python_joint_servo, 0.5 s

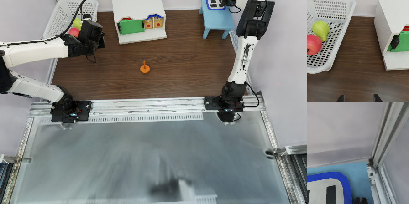R joints -10 139 117 -12 0 1, 657 -517 121, 81 -15 -57, -18 -98 0, 0. L joints -44 73 44 -15 -43 -32, 317 255 171, 85 12 -51, 13 -99 -2, 30. Camera -291 -23 746, 39 -1 -92, -3 -100 0
right.servo_j([-0.178, 2.423, 2.034, -0.216, -0.002, 0.020])
right.gripper.move(0.000)
left.servo_j([-0.774, 1.277, 0.768, -0.259, -0.754, -0.559])
left.gripper.move(0.030)

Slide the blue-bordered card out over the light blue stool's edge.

right.servo_j([-0.183, 2.460, 2.028, -0.188, -0.004, 0.017])
